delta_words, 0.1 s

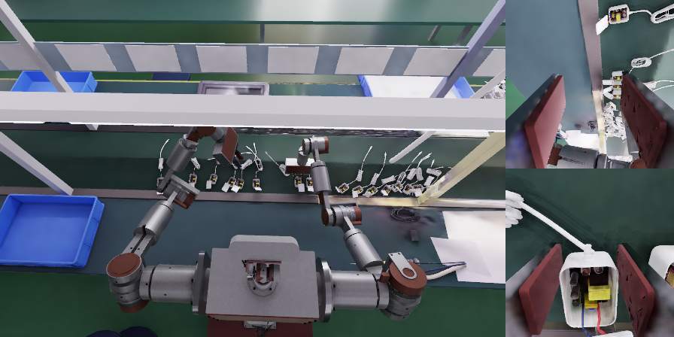R 218 1360 732, 0 100 0, 100 0 -3, 34. L -76 1071 660, 42 90 -12, 16 5 99, 36. Camera 1393, -1 86 50, 100 2 0

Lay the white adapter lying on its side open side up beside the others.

R left 1 down 9 tipaway 0 open 16 L right 0 tipaway 0 close 1
